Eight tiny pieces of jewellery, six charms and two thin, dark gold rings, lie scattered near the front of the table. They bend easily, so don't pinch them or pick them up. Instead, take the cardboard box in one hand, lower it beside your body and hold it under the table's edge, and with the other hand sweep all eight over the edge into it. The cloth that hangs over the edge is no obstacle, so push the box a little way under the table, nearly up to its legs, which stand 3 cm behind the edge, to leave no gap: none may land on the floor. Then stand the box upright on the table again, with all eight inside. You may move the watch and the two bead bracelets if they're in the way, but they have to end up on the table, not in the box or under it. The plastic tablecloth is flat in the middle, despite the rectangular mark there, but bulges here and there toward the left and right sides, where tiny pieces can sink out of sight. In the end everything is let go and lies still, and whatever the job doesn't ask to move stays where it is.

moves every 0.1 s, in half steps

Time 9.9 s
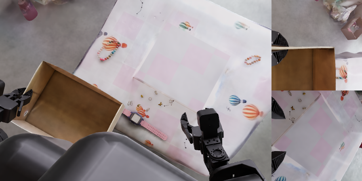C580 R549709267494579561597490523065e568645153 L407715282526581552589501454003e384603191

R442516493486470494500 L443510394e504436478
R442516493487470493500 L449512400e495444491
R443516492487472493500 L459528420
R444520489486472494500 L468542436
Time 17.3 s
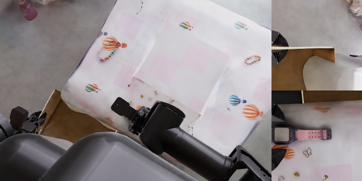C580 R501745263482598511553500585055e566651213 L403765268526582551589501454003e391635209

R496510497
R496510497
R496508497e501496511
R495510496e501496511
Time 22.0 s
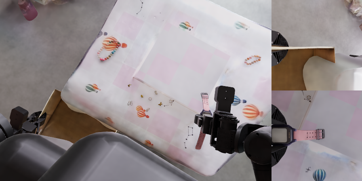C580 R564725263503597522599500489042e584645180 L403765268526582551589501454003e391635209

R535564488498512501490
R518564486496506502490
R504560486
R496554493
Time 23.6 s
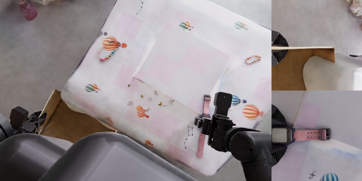C580 R569747262503598521599500483042e581647182 L403765268526582551589501454003e391635209

R497502499500500500515
R497502499500500500513
R497500499500500500506
hold
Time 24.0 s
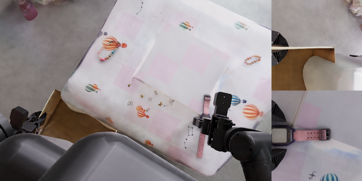C580 R569747262503598521599500483055e581647182 L403765268526582551589501454003e391635209

hold
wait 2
R497480499
R497462499499498503500
R495450503
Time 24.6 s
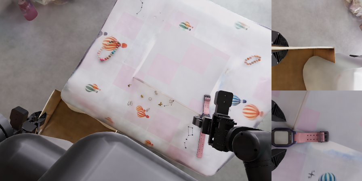C580 R568742262502598521599501484055e582647182 L403765268526582551589501454003e391635209

R494446506499496503500
R477460517494486514460
R473476526489478522460
R472486545490474524460
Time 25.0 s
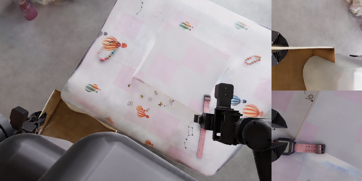C580 R562735265488598515599513495023e585645189 L403765268526582551589501454003e391635209

R464494547490474524471
R462498543488474524483
R462498543488472524495e515460608
R465498544487472523500e508454612
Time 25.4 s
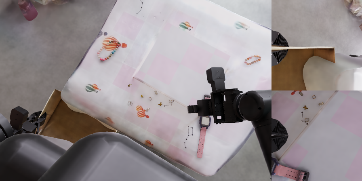C580 R551735273465594502593534512000e586640209 L403765268526582551589501454003e391635209

R467500545488472520500
R469508539489474522500
R474514532487474523500
R485526522490482512500
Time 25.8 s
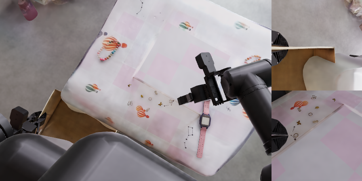C580 R542736279450586487582551525000e581633228 L403765268526582551589501454003e391635209

R492534518496492502500
R492536506
R496532505498498501500
R498520501
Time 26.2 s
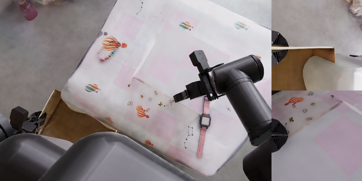C580 R539743283449585484580553528000e571634235 L403765268526582551589501454003e391635209

R504508498
R505502497
R504500498
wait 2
R500502500
R498504501
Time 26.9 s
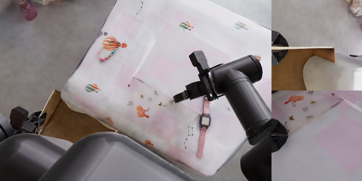C580 R540744282449585483580553527000e570634236 L403765268526582551589501454003e391635209

R498506501
R496508500
R497508499
R496508497
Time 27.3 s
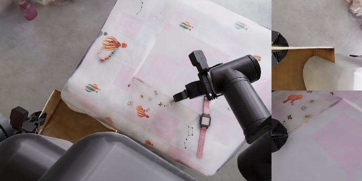C580 R540744283450585484580553528000e569634237 L403765268526582551589501454003e391635209

R498508496
R497508495
R497510495
R495510496
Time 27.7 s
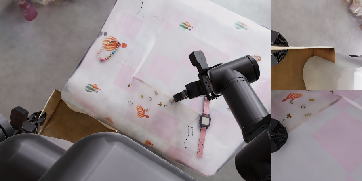C580 R540746283450585484580553528000e567634237 L403765268526582551589501454003e391635209

R494508494
R496508493
R497510495
R497510495
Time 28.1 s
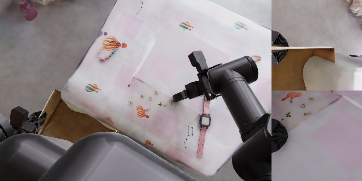C580 R540746283449585484580553528000e566635238 L403765268526582551589501454003e391635209

R497510495
R500500500
R500500500500500500500
R500500500
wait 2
R502496495
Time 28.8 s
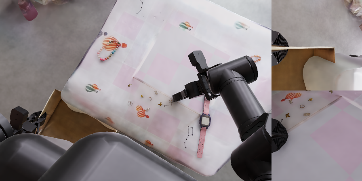C580 R539746283449584484580554527000e565635238 L403765268526582551589501454003e391635209

R502492490499498498500
R501498493
R496504500
R493504499
